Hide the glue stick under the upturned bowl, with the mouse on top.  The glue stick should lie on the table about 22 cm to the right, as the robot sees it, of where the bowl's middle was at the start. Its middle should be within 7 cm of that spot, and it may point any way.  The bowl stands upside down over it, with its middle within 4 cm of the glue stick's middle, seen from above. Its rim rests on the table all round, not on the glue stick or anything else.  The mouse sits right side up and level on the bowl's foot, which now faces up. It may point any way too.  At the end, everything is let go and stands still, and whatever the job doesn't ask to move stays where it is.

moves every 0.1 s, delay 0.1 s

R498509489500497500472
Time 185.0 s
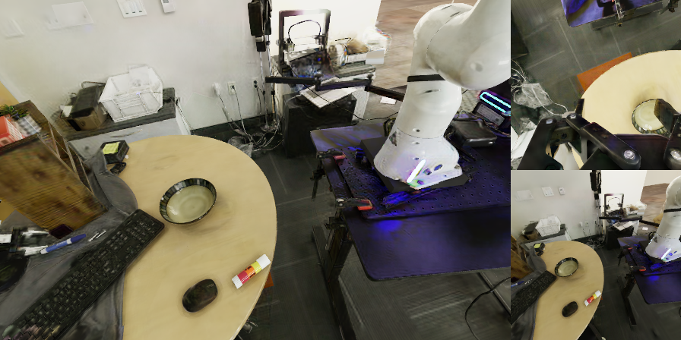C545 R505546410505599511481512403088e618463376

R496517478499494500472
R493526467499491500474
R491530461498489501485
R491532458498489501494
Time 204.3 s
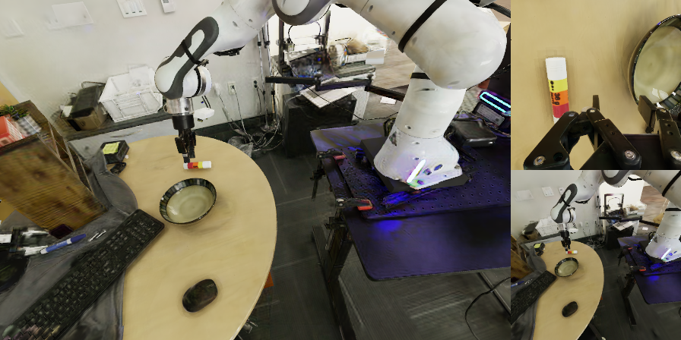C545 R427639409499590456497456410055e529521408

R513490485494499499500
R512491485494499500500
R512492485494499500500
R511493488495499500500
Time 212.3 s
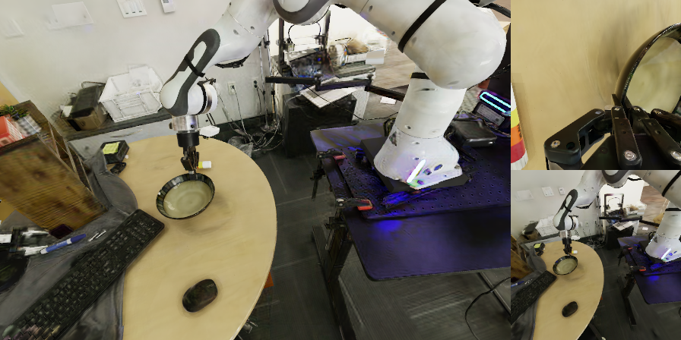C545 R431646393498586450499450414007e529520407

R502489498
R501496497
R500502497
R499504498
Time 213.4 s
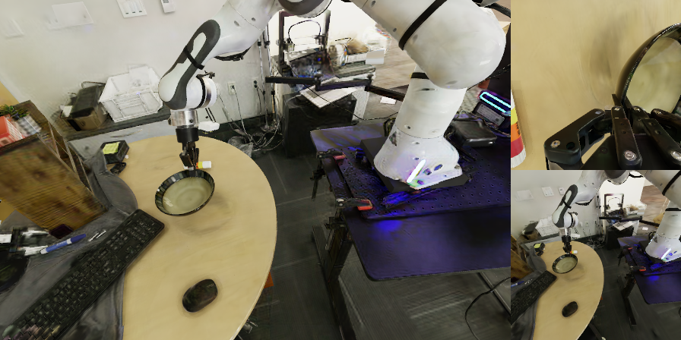C545 R432641394500587451498451413007e530516406

R491462531530496500493
R492457531533496500493
R495456531533496501493
R497458532533496501493
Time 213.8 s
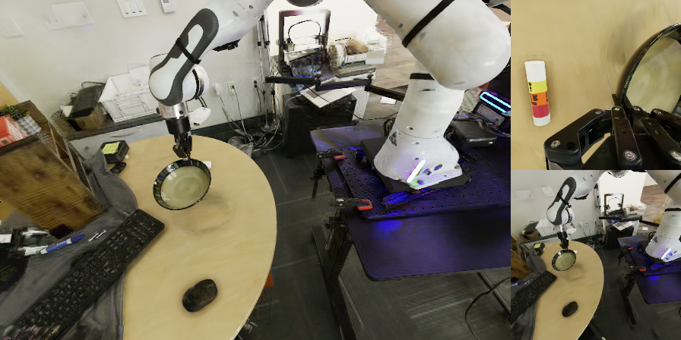C545 R428633401501596472500472404007e530510399

R499461533533496502493
R499463534532496502493
R498463533532495503493
R496464532532495503493
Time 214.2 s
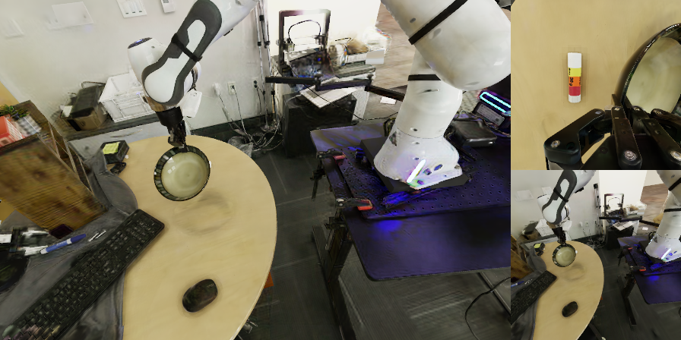C545 R427622410502600504503504400007e531502388

R495464530532495504493
R494465528532494504493
R493465526532494505493
R493465525531493505493
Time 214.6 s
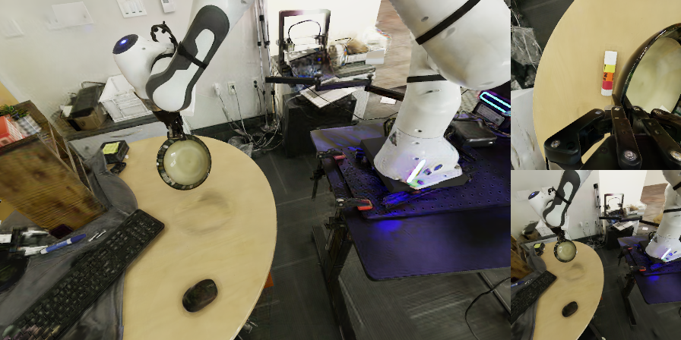C545 R426615418501594534506533406007e531499379

R492465524531493505493
R492465522531493505493
R490466521531493506493
R489468518531492506493
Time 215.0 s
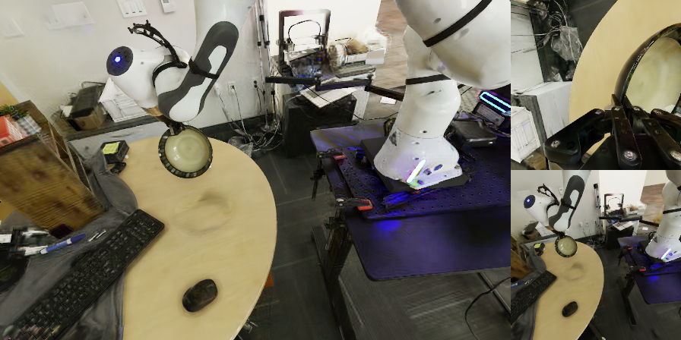C545 R426608425498581559507559419007e531499370

R487471517531492506493
R486476515531491505493
R485478514532491505493
R484480512533491505493
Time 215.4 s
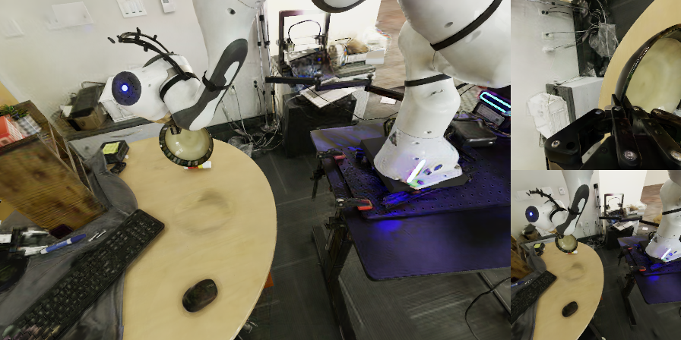C545 R426604429492562578507578438006e531501361

R484481511533491505493
R484481508534492505493
R484480506534492506493
R482480504535492506493
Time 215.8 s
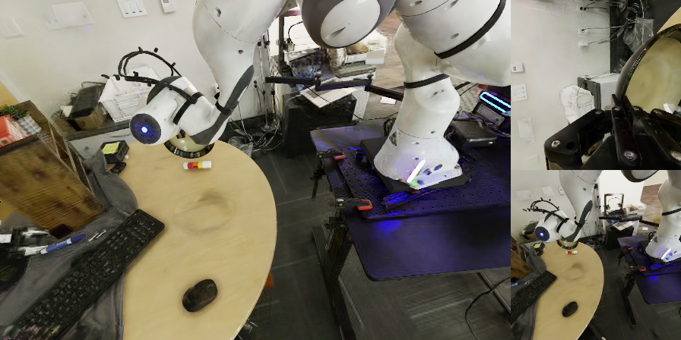C545 R426604433488540591506592461006e529509352

R479481501536491506493
R477485498536490507493
R475489496537490507493
R474499493529491505493
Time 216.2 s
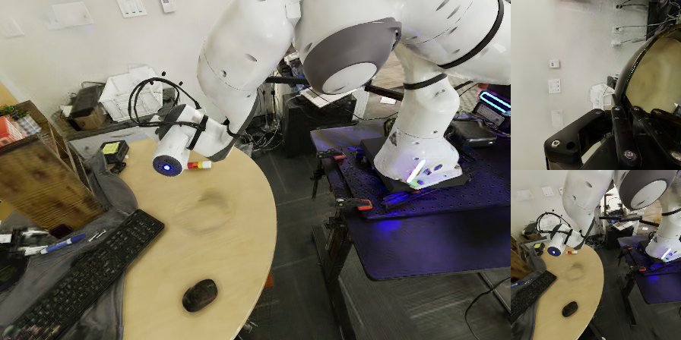C545 R428607435485513598502599487006e527522345

R473507492521491503493
R472513490514492502493
R474515491511493502493
R476512493509494502493
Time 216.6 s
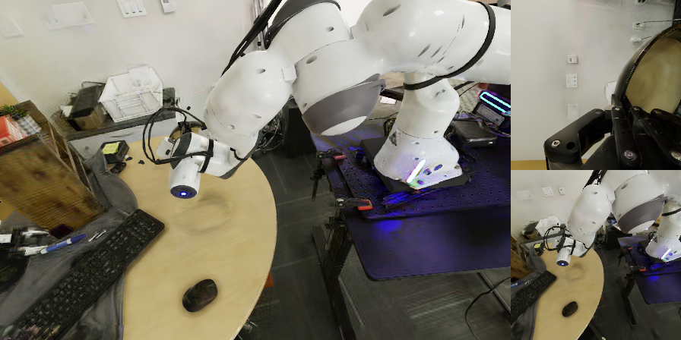C545 R427616435481501598500600499006e526536342

R478510494508495501493
R481504494507496501493
R482500493506496501493
R485501488502496500493
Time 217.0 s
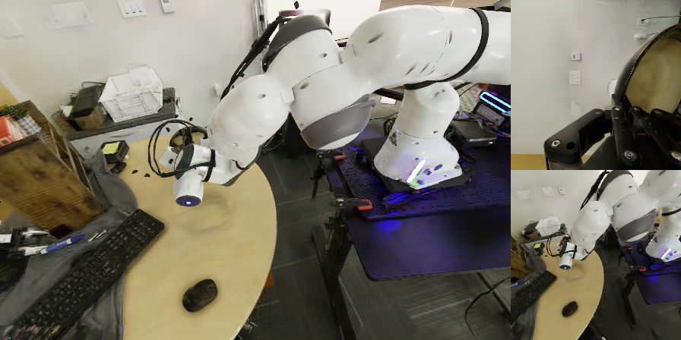C545 R425620435480497598499600503006e525542343

R488502483499496499493
R492506475494496498514
R495510468491496498507
R498517460487496496520
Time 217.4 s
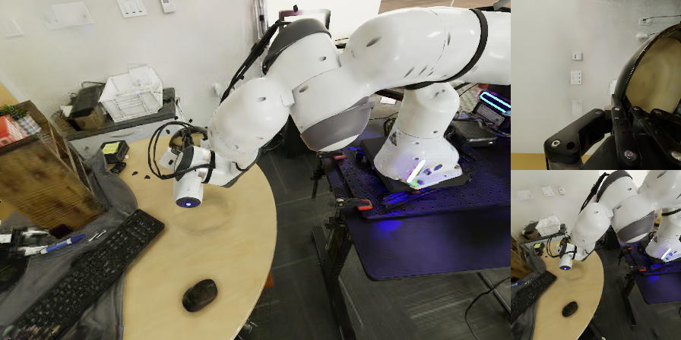C545 R425622433480499598499600501015e525542343

R502519459484496495511
R505519463483497494526
R507520468483497494516
R505522474483497493531
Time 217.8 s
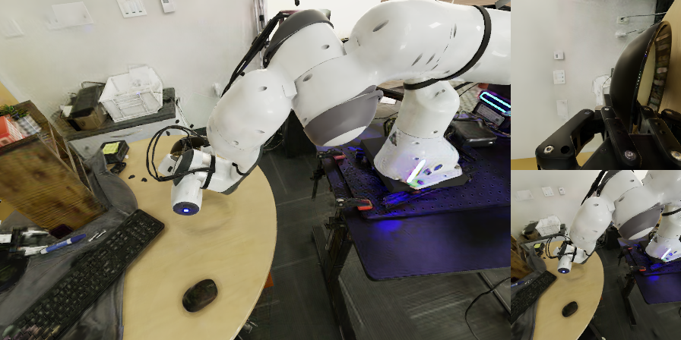C545 R427630424480514597500599486035e525538342

R502526478482496493523
R500530485482496493530
R497532490482497493521
R497533492483497493528
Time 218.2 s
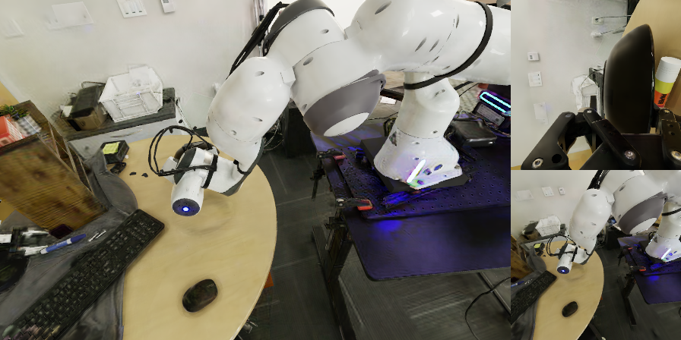C545 R429640420480530593504595470070e525535344

R496533491485497493518
R494528491487496494514
R492524490489496495508
R490514486493495496500
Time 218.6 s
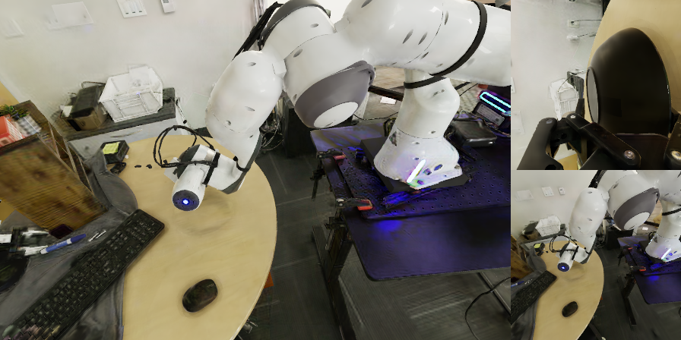C545 R431650420482543588507590457088e523535348

R490506483496495497500
R492501476498495497500
R494499470499495498500
R496497466500495498500
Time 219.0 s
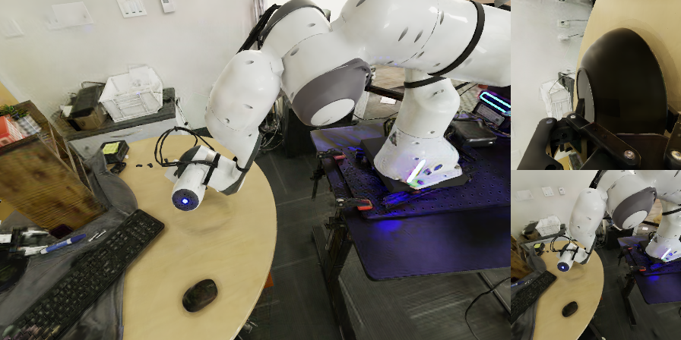C545 R431653417483547587507588454088e523535349

R498494463500495498500
R501494460501496498500
R504494458501496498500
R507491457498497497500
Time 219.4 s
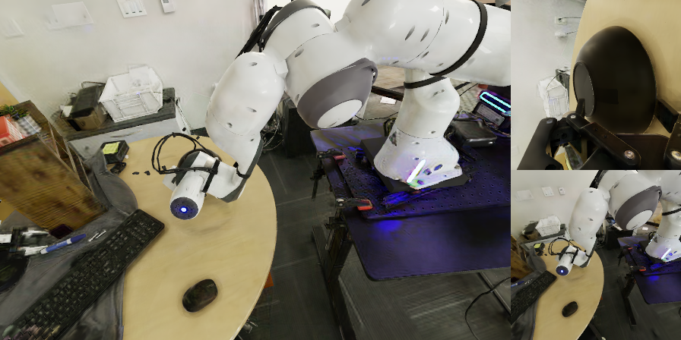C545 R430653408481547586508588453088e524534346

R509488459496497496500
R509487470496497496500
R509472472491497495500
R511460471487497494500
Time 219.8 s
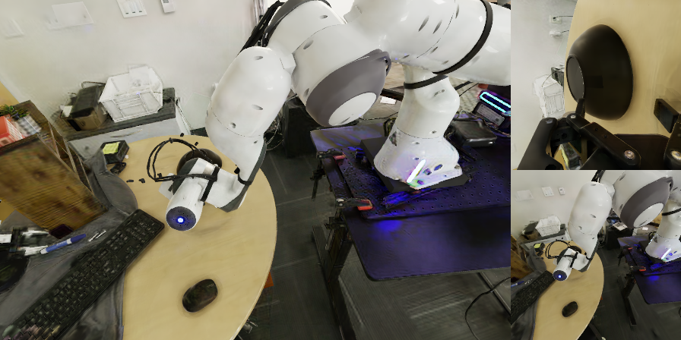C545 R432651398481551584508586450088e526529343

R509465476488497494500
R508474481491496495500
R508488489494496495500
R507500493496495496500
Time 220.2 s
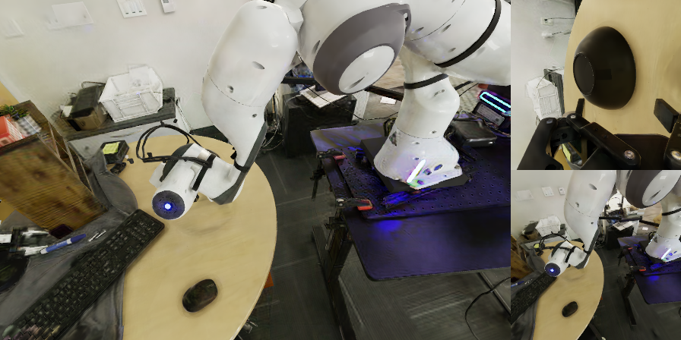C545 R433640393483558580509582443088e528519344

R505506495497495496500
R503506495498495497500
R500502496499496497500
R498498497499497499500
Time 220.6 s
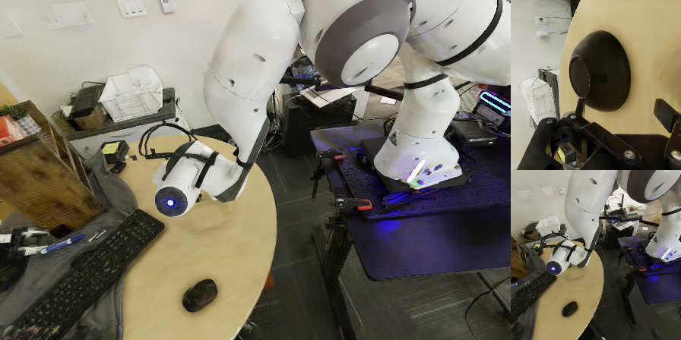C545 R435643392483560578513580441088e528517344

R497496498
R498496499
R499497501
hold
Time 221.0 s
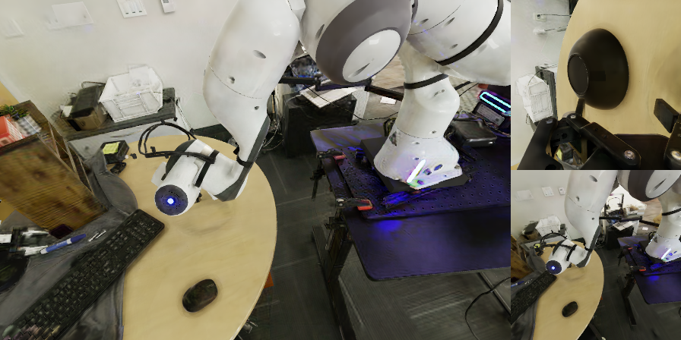C545 R434642392482561577514579441088e529516345

hold
hold
hold
hold
